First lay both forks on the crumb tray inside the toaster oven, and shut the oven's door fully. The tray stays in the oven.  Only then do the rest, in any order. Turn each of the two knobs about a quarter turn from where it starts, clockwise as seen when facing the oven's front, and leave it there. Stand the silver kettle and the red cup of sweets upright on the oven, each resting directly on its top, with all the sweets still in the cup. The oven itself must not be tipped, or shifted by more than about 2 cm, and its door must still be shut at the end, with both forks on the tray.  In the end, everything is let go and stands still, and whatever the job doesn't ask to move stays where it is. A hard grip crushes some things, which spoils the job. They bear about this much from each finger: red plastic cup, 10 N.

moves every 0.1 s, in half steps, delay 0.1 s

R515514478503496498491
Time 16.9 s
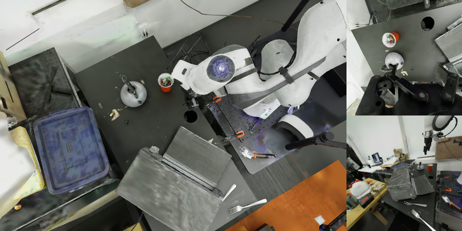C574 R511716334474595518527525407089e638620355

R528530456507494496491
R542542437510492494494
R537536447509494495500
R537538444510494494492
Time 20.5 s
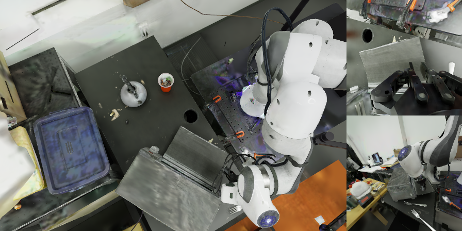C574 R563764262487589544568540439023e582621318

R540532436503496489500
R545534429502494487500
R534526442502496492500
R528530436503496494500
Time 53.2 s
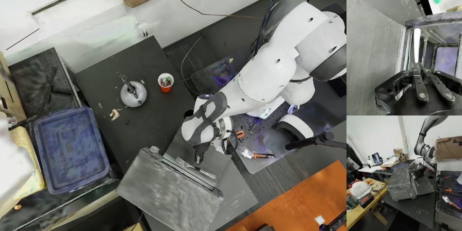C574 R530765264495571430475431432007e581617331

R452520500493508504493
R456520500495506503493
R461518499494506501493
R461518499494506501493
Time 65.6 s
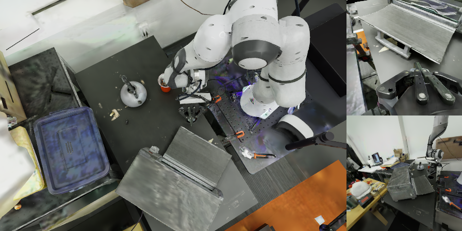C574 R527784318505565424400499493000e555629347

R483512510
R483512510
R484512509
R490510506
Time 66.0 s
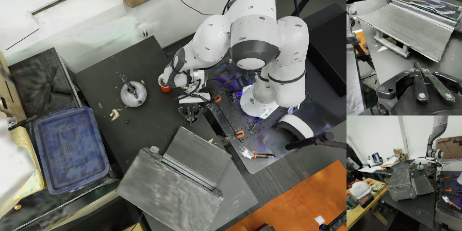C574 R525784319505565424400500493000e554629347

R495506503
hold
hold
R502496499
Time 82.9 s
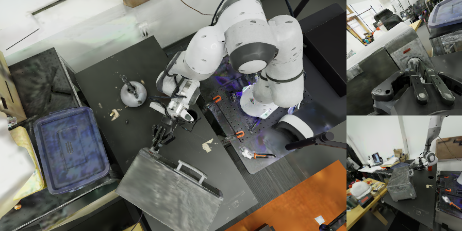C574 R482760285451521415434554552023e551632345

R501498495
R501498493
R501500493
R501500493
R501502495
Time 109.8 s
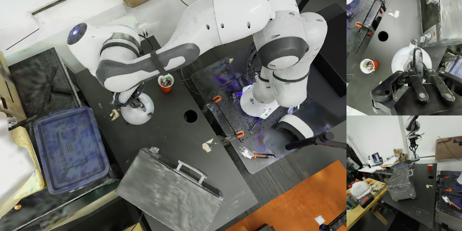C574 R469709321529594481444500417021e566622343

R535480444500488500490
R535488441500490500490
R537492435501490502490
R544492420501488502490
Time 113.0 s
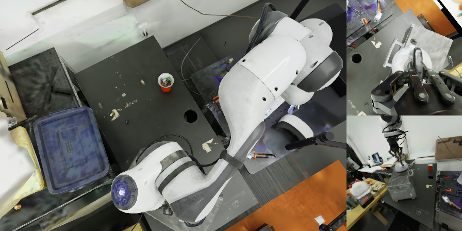C574 R510704242535594497487502401021e573622325

R510518416497494502490
R503528432497496502490
R496536449
R492540461
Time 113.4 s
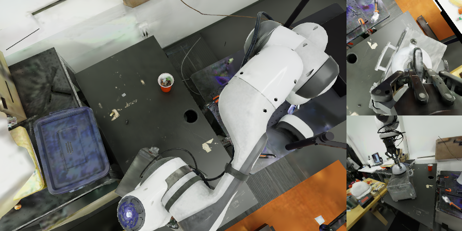C574 R514706234535594499491502400021e571624321

R492540466
R493534467
R494532469
R496532472
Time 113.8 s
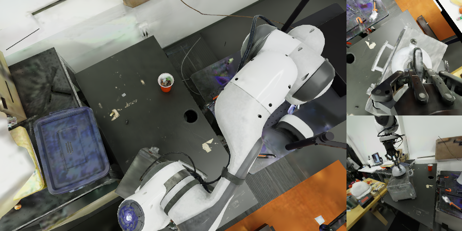C574 R513710232536593499491502400021e570625320

R495526475
R496528477
R496528477
R497526479
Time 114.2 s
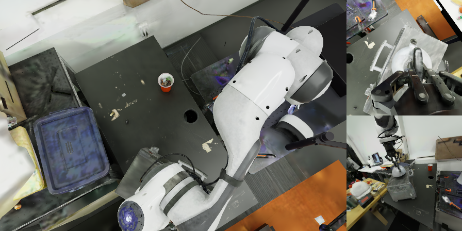C574 R513712232536593499491502400021e569626319

R498524480
R500520479
R500518479
R500516479496500505490
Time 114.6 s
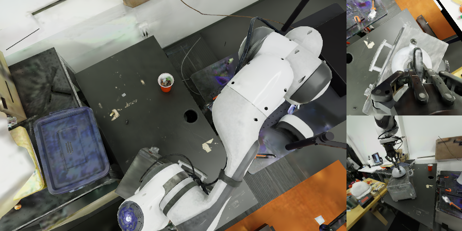C574 R513713232536593499491502400021e568626319

R500516479496500505490
R500514484
R501510490
R500506496
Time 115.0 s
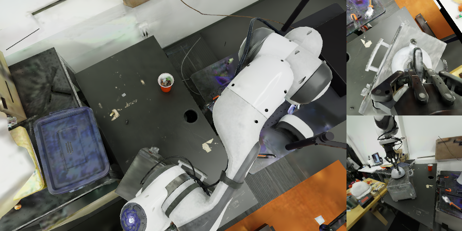C574 R513714229534594498491501400021e569626318

hold
hold
hold
R498502501500500500528
R498502501500500500528
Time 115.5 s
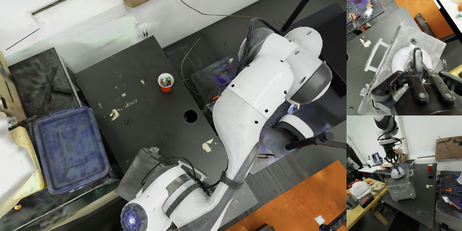C574 R513715229534594497491500400021e569626318

R501502502500500500528
R501502502500500500520
R501500502499500498511
hold
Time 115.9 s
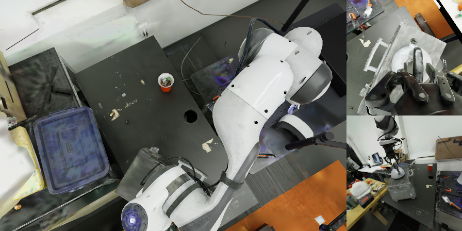C574 R513715229534594497491500400048e569626318

hold
hold
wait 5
R489468501
R480436502
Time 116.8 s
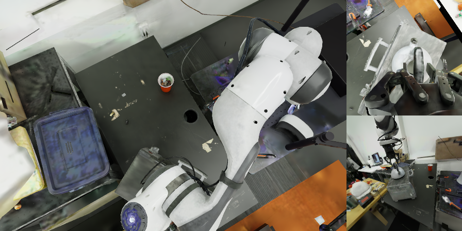C574 R512715229534594497491500400049e568626319

R473418529498502497500
R469410559497504495500
R477434585496508493510
R485458598495508491510
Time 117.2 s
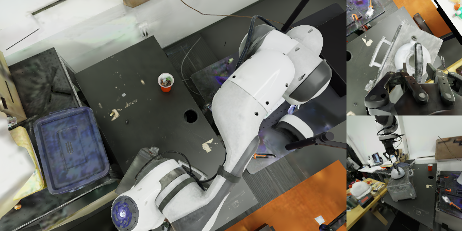C574 R508706233534594495488499401051e569625321

R498482605495508491507
R509494585496504493500
R516500585496504493510
R518498589496504493510
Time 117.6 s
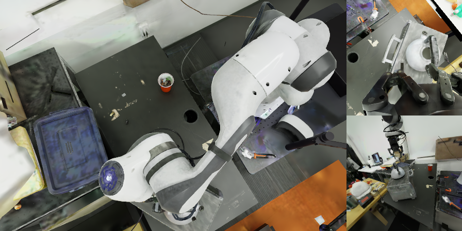C574 R504703246536593491483497402061e572622327

R514498598494506494507
R513496583494504494500
R512498585493506495508
R513500587492508493508
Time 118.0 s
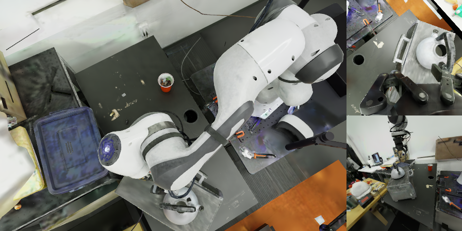C574 R503704258539591487479495402071e575619331

R510502595492508493506
R511500579493506495500
R511504579492508493511
R512508581491510492511
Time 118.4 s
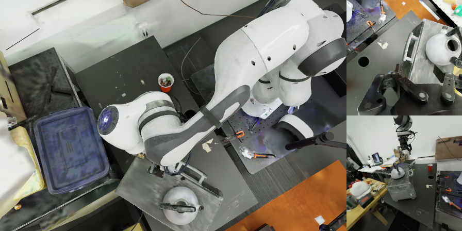C574 R502705270541590483474493404079e579617336

R512512590490512490508
R512510574491510492500
R510514575490512490500
R512518574489514488500
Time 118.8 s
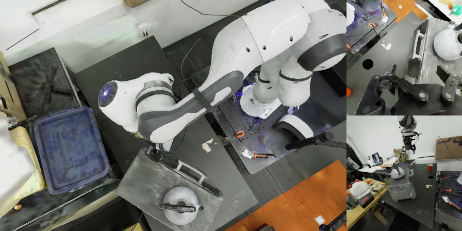C574 R502707282543587476467491406088e580616339

R511522584488516486500
R511516567490512490500
R511520567487514489500
R511524567485516486500
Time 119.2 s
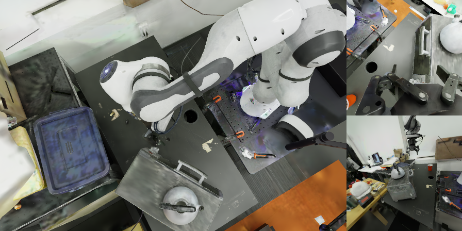C574 R501712293545584469459489410088e580616342

R510532575484520484500
R510526561488516486500
R505532562487516485500
R504536560486516483500
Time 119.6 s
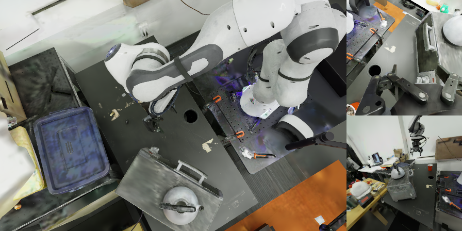C574 R501717304546579459449486415088e579616344

R502542568482518480500
R502536556486514483500
R500538560484516484500
R498538561483518482500
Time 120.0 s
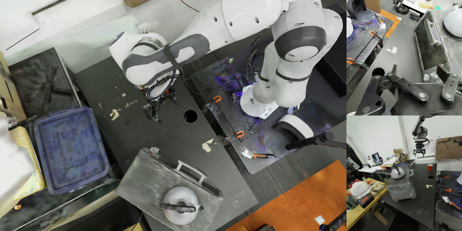C574 R501723314547573450439485422088e575618347

R496542566482520480500
R497532555486516483500
R494536559484516484500
R493536561484518484500
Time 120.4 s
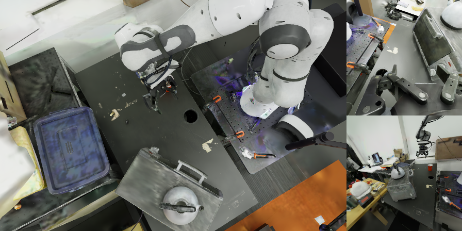C574 R501729323546566440430485430088e569620350

R488538569483520482500
R488530560485516486500
R485532562484516484500
R484536564484516484500
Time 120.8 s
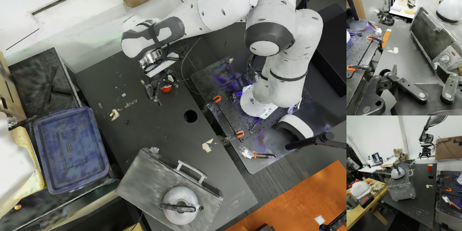C574 R501736333543559431422486439088e563624354

R482540573483518482500
R484534560485514486500
R482536565484516484500
R481538568483516482500
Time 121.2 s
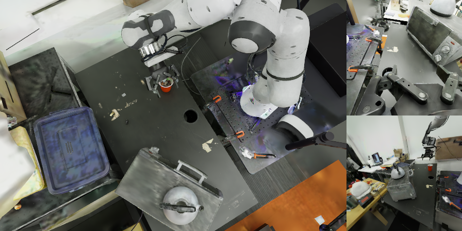C574 R500742342539551424415489449088e556629359

R481542575483518482500
R483534563485514486500
R483538567482516485500
R482540570482516485500
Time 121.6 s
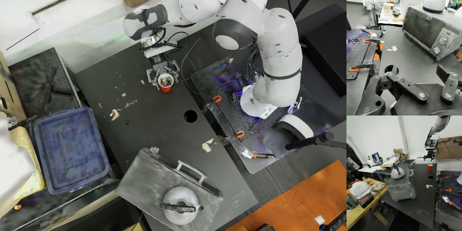C574 R499748352534544417409492459088e550636365

R482544577481520483500
R485536566485514486500
R484538569484516484500
R483540572484516484500
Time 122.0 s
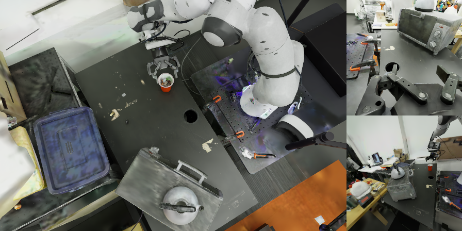C574 R498754362527536411405496469088e545645373

R480544578484520479500
R482536565487516482500
R483542567486516483500
R483548567486516483500
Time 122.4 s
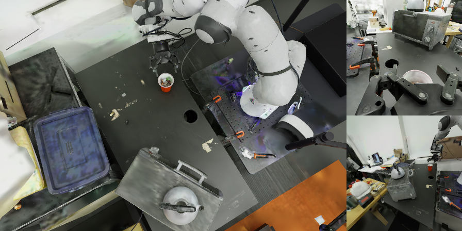C574 R497760372519528406402500480088e542655381

R481550568486516483500
R484544560487512485500
R487546542491508492500
R488544523496504498500
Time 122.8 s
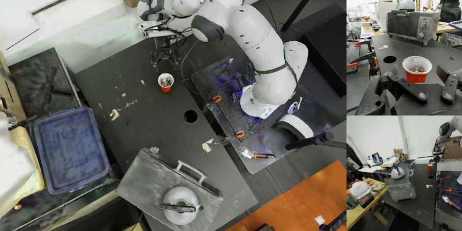C574 R495768381511523403401504489088e541664388

R489540509498500501500
R488536502502498503500
R488534502
R490532506503500505500
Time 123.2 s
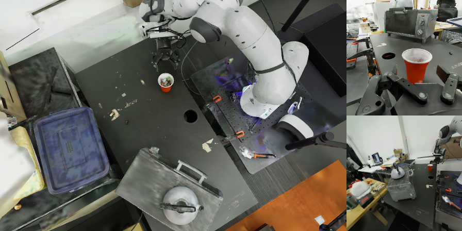C574 R495773382510522403400504491088e540670390

R490530506503500505500
R492530507503500505500
R492528507503500505500
R492528507503500505500
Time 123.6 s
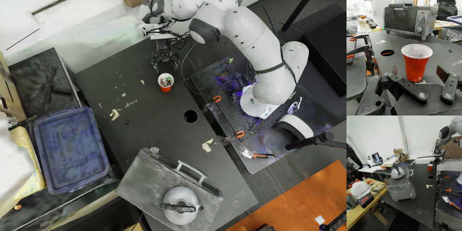C574 R495776382509523403400502492088e540671391

R491522505
R491516505
R491512505
R491508505
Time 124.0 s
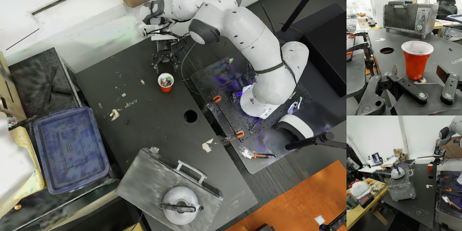C574 R495778382508524403400501492088e539672391

R493508504
R495506503
R498504501
hold
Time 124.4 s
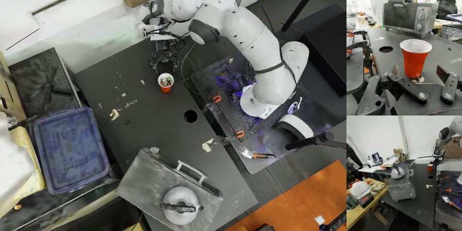C574 R494779383508524403400500492088e539673391

hold
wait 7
R503502473
R505504451
R506506450
